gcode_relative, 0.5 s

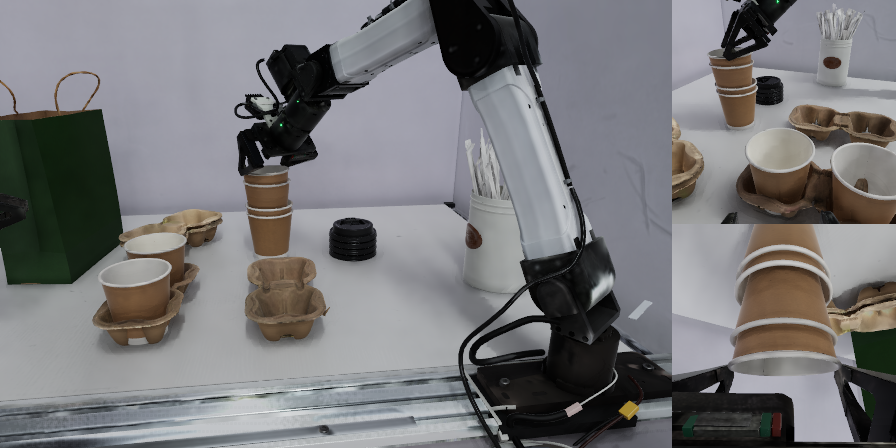R 468 -70 175, 61 43 -66, -58 82 0, 88. L 248 252 168, 32 -95 -4, -95 -32 1, 36. Camera -395 -84 339, 94 -13 -31, -13 -99 0

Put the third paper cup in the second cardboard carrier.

T1 G91 G1 X-24.7 Y-2.8 Z45.1 A0.3 B-0.3 C1.6 S85.0
